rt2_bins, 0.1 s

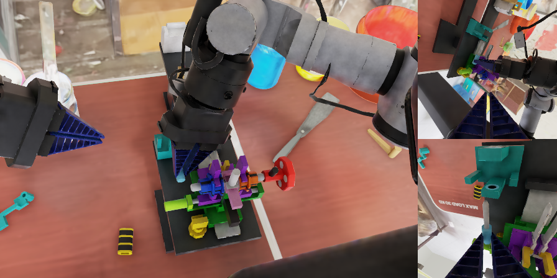R 358 65 212, -24 33 -91, -3 -94 -33, 13. L 373 197 342, 2 -82 -57, 44 -50 74, 7. Camera 38 198 856, 49 -26 -83, -28 -95 14

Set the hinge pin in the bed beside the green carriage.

0 128 126 127 128 129 127 255 128 128 128 128 128 128 240
